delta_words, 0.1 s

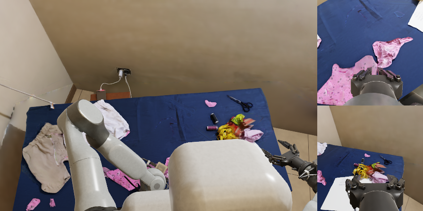R 475 1077 338, -38 58 72, 90 4 44, 89. L -12 1236 244, 8 95 31, 88 8 -48, 21. Camera 1264, -1 90 44, 100 1 0

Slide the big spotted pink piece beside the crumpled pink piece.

L right 0 tipaway 0 open 17
